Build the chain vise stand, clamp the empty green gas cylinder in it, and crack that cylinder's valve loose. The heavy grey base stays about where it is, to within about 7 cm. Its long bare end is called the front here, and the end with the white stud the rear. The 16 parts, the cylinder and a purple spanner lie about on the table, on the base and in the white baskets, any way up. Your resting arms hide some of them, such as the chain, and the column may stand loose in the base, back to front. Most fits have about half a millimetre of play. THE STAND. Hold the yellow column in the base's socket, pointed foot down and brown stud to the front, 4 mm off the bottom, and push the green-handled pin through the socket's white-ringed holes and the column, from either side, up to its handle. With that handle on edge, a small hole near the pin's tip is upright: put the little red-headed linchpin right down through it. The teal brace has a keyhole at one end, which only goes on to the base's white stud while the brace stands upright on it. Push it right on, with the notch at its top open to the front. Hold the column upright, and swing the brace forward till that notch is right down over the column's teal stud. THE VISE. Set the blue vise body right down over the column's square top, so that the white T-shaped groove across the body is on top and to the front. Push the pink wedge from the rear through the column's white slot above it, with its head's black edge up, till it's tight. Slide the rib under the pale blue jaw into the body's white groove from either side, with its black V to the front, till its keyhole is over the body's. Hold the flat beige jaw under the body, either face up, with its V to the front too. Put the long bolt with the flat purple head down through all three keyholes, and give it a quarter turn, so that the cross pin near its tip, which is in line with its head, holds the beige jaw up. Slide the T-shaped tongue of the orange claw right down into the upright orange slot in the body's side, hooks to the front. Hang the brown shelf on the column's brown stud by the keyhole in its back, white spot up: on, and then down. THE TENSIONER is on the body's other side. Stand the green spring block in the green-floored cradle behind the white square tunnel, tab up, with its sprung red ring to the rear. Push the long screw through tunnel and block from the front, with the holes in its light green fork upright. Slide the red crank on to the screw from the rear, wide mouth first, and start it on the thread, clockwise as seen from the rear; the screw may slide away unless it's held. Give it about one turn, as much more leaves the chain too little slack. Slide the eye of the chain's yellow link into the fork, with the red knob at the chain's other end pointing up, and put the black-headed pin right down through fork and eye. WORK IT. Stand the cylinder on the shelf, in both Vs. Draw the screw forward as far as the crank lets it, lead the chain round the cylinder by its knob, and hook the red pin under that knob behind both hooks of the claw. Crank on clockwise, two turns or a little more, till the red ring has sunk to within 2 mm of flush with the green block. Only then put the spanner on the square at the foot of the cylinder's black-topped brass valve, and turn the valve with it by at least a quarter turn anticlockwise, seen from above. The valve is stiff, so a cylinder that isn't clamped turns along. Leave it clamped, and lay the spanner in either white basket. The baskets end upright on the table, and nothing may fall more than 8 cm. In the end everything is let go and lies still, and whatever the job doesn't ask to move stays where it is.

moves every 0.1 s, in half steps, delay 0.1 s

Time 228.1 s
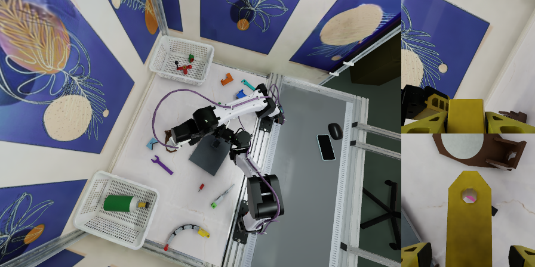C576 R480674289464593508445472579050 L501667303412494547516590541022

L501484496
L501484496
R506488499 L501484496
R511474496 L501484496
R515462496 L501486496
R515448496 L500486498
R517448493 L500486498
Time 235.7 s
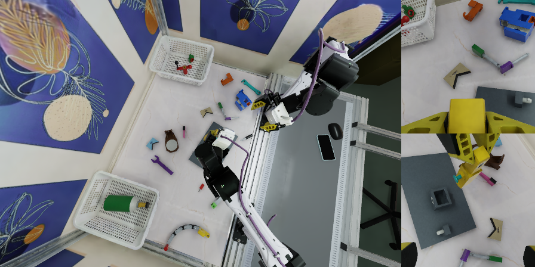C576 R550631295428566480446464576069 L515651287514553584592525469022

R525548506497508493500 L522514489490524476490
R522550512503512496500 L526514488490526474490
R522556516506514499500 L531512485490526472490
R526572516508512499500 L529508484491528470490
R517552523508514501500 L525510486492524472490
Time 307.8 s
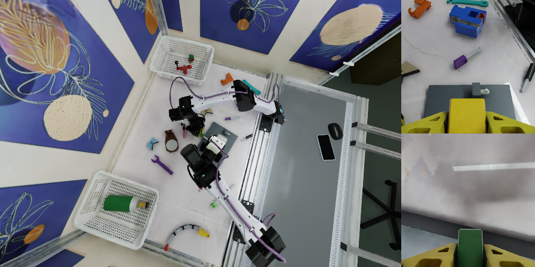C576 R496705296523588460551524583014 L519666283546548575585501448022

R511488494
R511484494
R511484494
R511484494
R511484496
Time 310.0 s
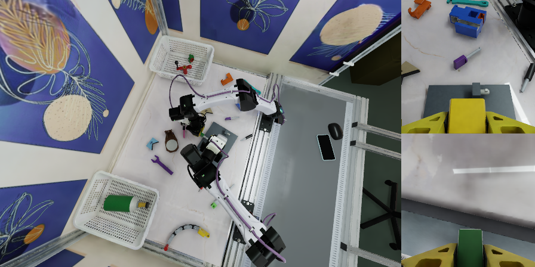C576 R496701296521590461549525583014 L519666283546548575585501448022

R495522503497502493490
R495522503497502493490
R495522503497502495490
R495522503497502495490
R495522503497502495490
R495522503497502495490
R495520503
R493514503
R487508504
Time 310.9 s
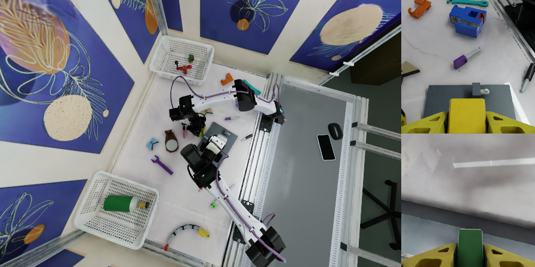C576 R498703296526587459552524582014 L519666283546548575585501448022

R481504507503498509490
R481504507505498509490
R481504505505498509490
R485504504503500509490
R487504504503500509490
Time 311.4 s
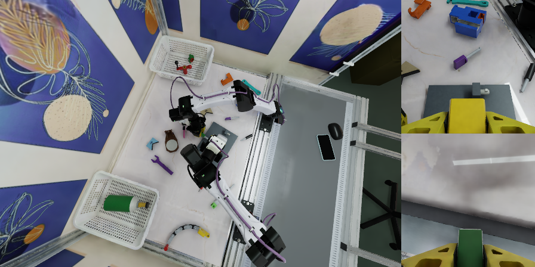C576 R498703296526587459551524582014 L519666283546548575585501448022

R487504504503500509490
R488504502503500507490
R488504502503500507490
R487504504501500506490
R489504504501500506490
R491504503
R492504501
R492504501
R491504503
R491504503
R487504506501500506490
R481504507503500507490
R476506508503500507490
R476506508503500507490
R485506504
R514508498499500494490
R533506497498500486490
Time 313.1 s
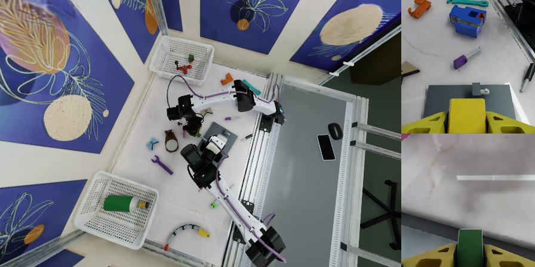C576 R491703296516590460548528583014 L519666283546548575585501448022

R539504498499500482490
R535492500499500484490
R532490501499500484490
R533490499499500484490
R533490499499500484490
R533490499501500484490
R533490499501500484490
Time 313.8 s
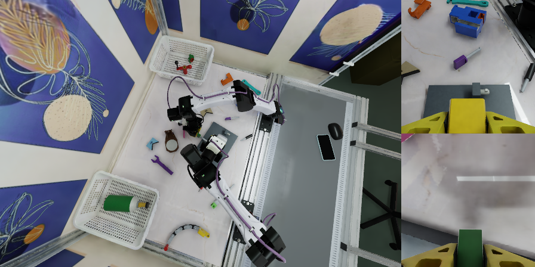C576 R492705296517590460548528583014 L519666283546548575585501448022

R530490501500500486490
R524492500500502488490
R518492501499500492490
R512494498
R506496499
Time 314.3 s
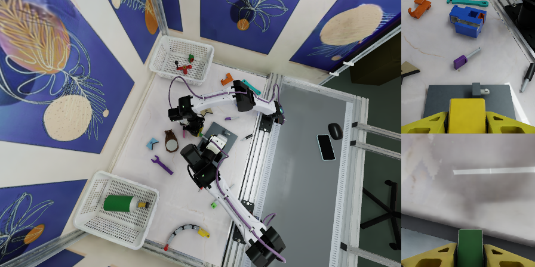C576 R495705297522589461550525583014 L519666283546548575585501448022

R502496498
hold
R498498498
R498498498
R498498498
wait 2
R493498503
R489496506498500500490
R494496501
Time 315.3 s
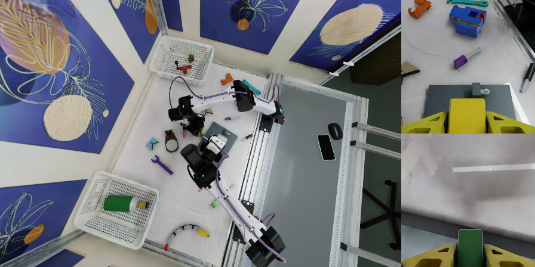C576 R496704296523589460550524583014 L519666283546548575585501448022

R503502496
R512516498
R512516498
R504510499
R500506500
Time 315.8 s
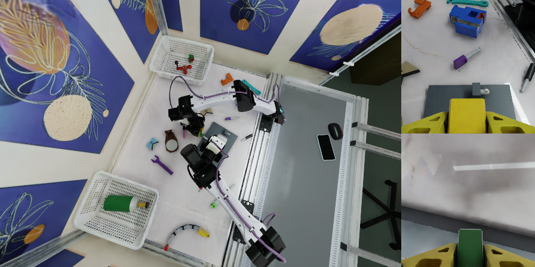C576 R496703296523588459551525583014 L519666283546548575585501448022

R500506500
R500504500
hold
hold
hold
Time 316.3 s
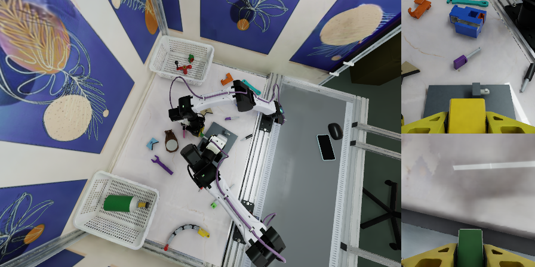C576 R496704296524588459551524583014 L519666283546548575585501448022

hold
hold
R498496500
R498496500
R498498500
R498496502
R498496500
R498496500
R498496500
R498498502
R498496500
hold
R498496500
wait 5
R500500498
R502500498
R505500497
R507502497
R509504495
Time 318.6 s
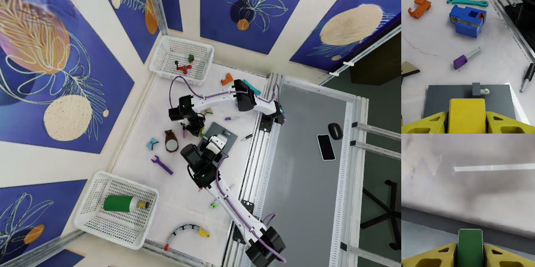C576 R496703296522589459550525583014 L519666283546548575585501448022

R511506496
R509508495
R507506495
R509508495
R507508495
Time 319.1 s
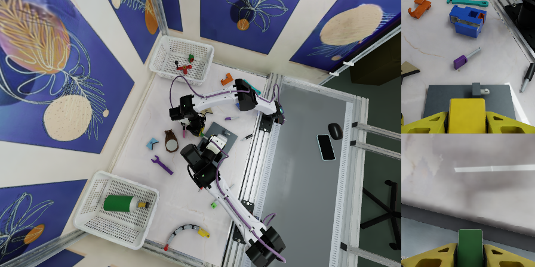C576 R496703296522589459550526583014 L519666283546548575585501448022

R507508495
R509506495
R509506495
R507506495
R509502497
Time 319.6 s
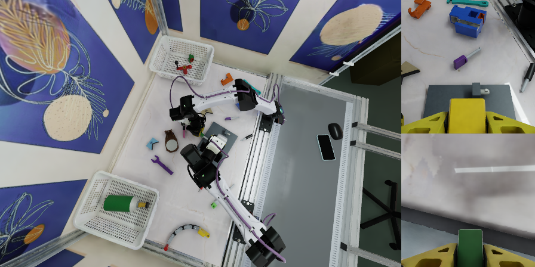C576 R496704296521589459550526583014 L519666283546548575585501448022

R509500497
R507500497
R507502497
R507502497
R507500497
R507500497
R507500497
R507500497
R507500497
R507500497
R507500497
R507500497
R507500497
R500500502
R495500505
R490500509
R488504512
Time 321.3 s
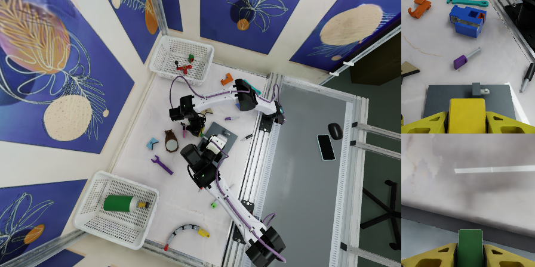C576 R496702296521589460550526583014 L519666283546548575585501448022

R494514511
R501524508
R500528510
R500528510
R500526510
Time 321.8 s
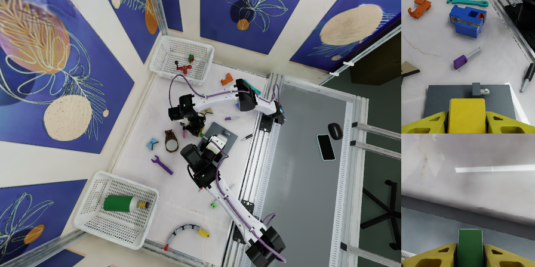C576 R496700295521589459550526583014 L519666283546548575585501448022

R500526510
R500526510
R500524510
R501520508
R499516506
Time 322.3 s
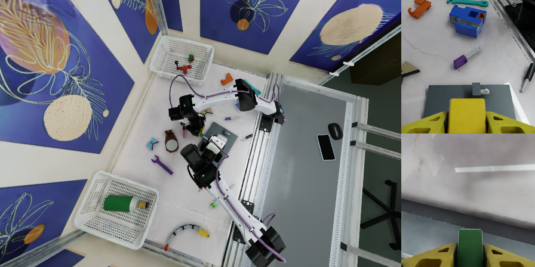C576 R496701296522589459550526583014 L519666283546548575585501448022

R497514506
R493508503
R493506503
R494504501
R494504501
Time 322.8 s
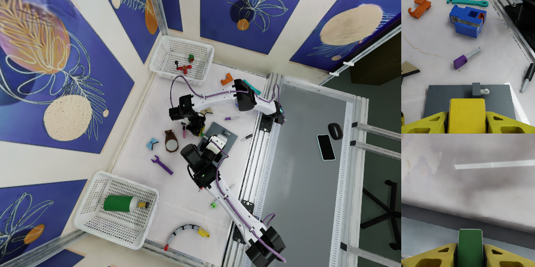C576 R497703296524588458552525582014 L519666283546548575585501448022

R494504501
R494504501
R494504501
R487504504
R483504507
R482504509
R491500507
R497486504503500505490
R500476502503500507490
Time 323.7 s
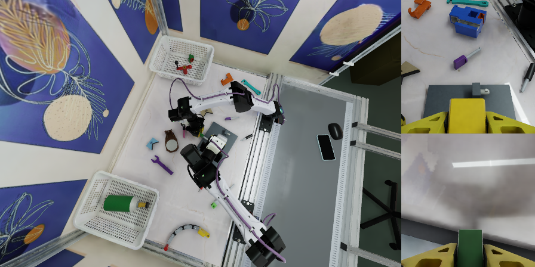C576 R496707296526587459551524583014 L519666283546548575585501448022

R500476502503502507490
R500478502503502507490
R500476502503502507490
R500474502503502507490
R500474502503502507490
R500474502503502507490
R500474502503502507490
R500474502503502507490
R493474505503502509490
R489472508503502509490
R484472510503502509490
R491472507503502509490
R495474503503502509490
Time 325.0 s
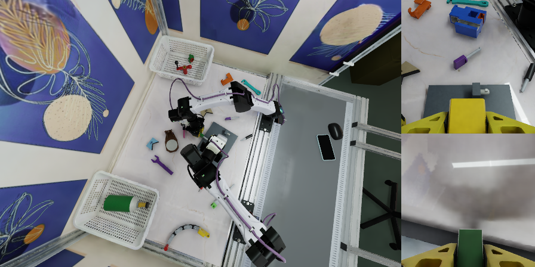C576 R496707296526587459551524583014 L519666283546548575585501448022

R502476502501502506490
R502476502501502506490
R498472502503502509490
R498472502503500509490
R498472502503500509490
R498472502503500509490
R498472502503500509490
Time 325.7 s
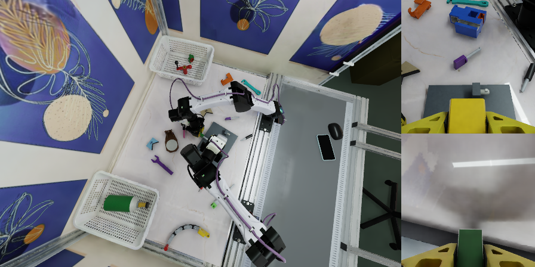C576 R496707296526587458551524582014 L519666283546548575585501448022

R498474502503500507490
R498474502503500507490
R498476500
R498478500
R498484500
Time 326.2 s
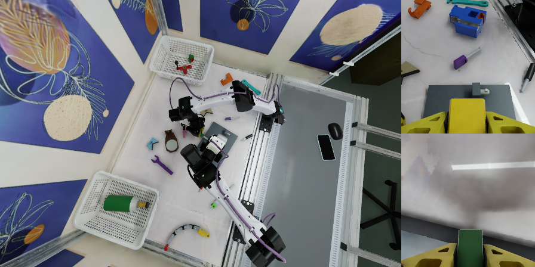C576 R496705296524588460550524583014 L519666283546548575585501448022

R498496502
hold
R500504502
hold
hold
hold
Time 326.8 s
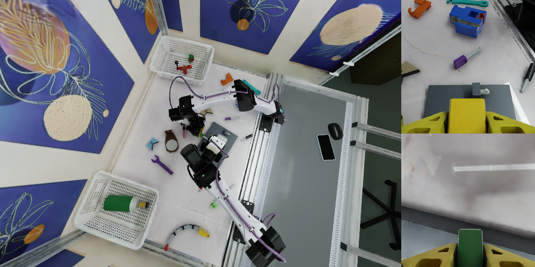C576 R496703296523589460550525583014 L519666283546548575585501448022

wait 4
R502502500
R502502498
R505502497
R507502495
R509502495
R509500493
R507498493
R507492493
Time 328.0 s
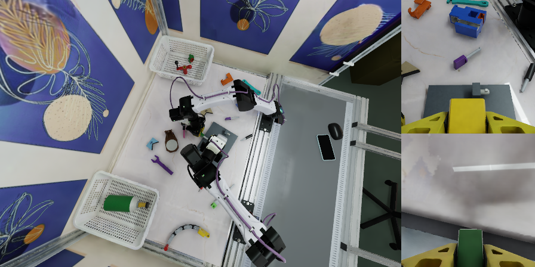C576 R497705296523589460551524583014 L519666283546548575585501448022

R507490493
R508490491
R508490491
R507490493
R507492493
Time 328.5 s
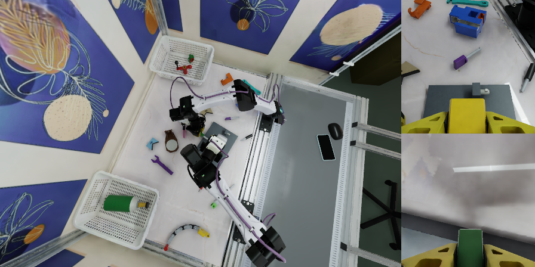C576 R497705297522589460551525583014 L519666283546548575585501448022

R507492493
R507494493
R507494493
R507496493
R507496493
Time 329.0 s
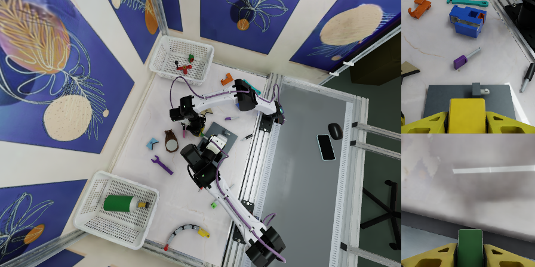C576 R497704296522589460550525583014 L519666283546548575585501448022

R507496493
R507496495
R507496495
R507498495
R507498495
R500496498
R496496501
R489496504
R487498508
R491506507
R495518503499502496490
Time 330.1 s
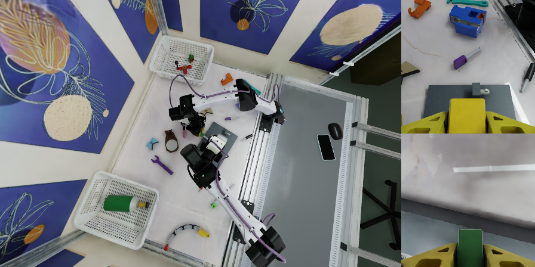C576 R496701296522589460549525583014 L519666283546548575585501448022

R497524504499502494490
R497524506499502494490
R497524506
R497524506
R497524506
R497524506
R497524504
R497522504
R497520504
R497516504
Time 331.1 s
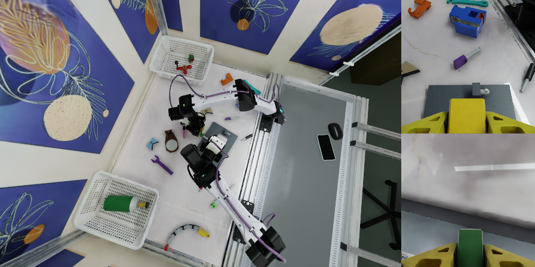C576 R496702296523588459550525583014 L519666283546548575585501448022

R497510506
R487504506501500508490
R481500507502500511490
R481500507504500511490
R483500507504500511490
R483500507502500511490
R483500507502500511490
R483500507502500511490
R485500506502500511490
R485500506502500511490
R487500504503500509490
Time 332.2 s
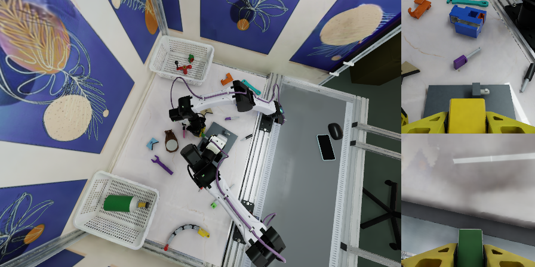C576 R498703295527586458552524582014 L519666283546548575585501448022

R487500504503500509490
R489500504503500507490
R487500504503500507490
R489500502501500506490
R489500502501500506490
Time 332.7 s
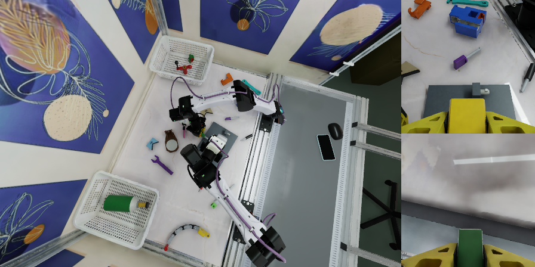C576 R498703295527587458552524582014 L519666283546548575585501448022

R485500504
R481500505
R479500507
R488500502
R519506495498500489490
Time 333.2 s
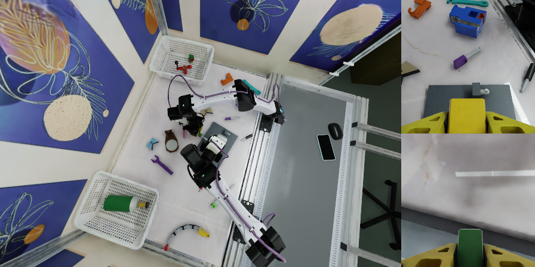C576 R492702296517590460548528583014 L519666283546548575585501448022

R546512493498500477490
R552510492496502475490
R548500494496502477490
R543492495496502477490
R541488495495502479490
